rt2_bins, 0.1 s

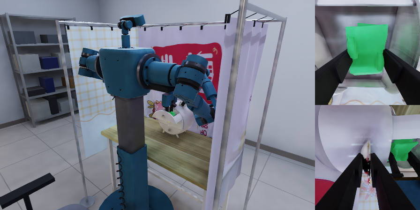R 464 -79 270, 0 53 -85, -100 0 0, 12. L 358 -24 217, 0 3 -100, -100 -6 0, 50. Camera -692 -782 750, 72 60 -34, 64 -77 0

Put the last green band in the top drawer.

0 128 128 128 128 128 128 227 129 128 128 127 127 129 94
